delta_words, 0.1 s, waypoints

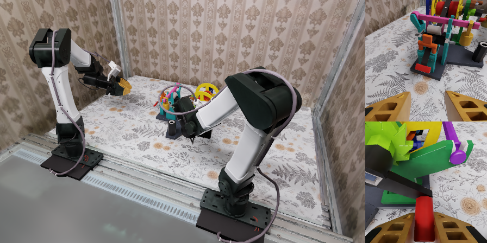R 83 509 688, 32 51 80, 93 -2 -36, 15. L -251 451 900, 95 32 4, 5 -2 -100, 34. Camera 598, 0 58 82, 100 0 0

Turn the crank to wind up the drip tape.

R left 16 down 11 away 5 tipaway 2 cw 1 tipleft 2 close 4 L up 1 near 1 tipaway 0 open 1
